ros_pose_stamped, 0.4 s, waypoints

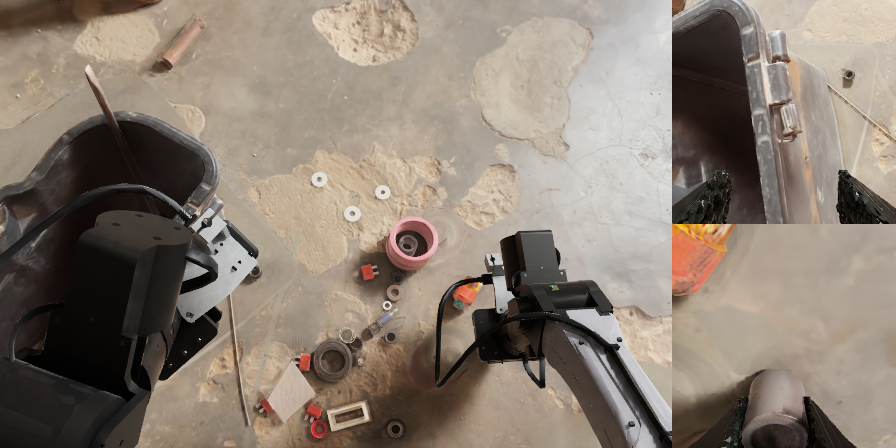R 192 -256 27, 0 0 -100, -14 -99 0, 27. L 287 117 340, 56 -3 -83, -71 -53 -46, 53. Camera 130 -11 877, 31 -6 -95, -20 -98 0
right_pose: {position: {x: 0.1916, y: -0.2562, z: 0.0267}, orientation: {x: 0.998, y: -0.068, z: -0.001, w: 0.001}}
right_gripper: {position: 0.0273}
left_pose: {position: {x: 0.2869, y: 0.1170, z: 0.3405}, orientation: {x: -0.835, y: 0.466, z: -0.263, w: 0.129}}
left_gripper: {position: 0.0532}

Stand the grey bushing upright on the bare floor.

right_pose: {position: {x: 0.2254, y: -0.2975, z: 0.0860}, orientation: {x: 0.991, y: -0.137, z: -0.006, w: 0.003}}
right_gripper: {position: 0.0171}
left_pose: {position: {x: 0.2537, y: -0.0398, z: 0.2782}, orientation: {x: -0.797, y: 0.500, z: -0.338, w: 0.009}}
left_gripper: {position: 0.0537}
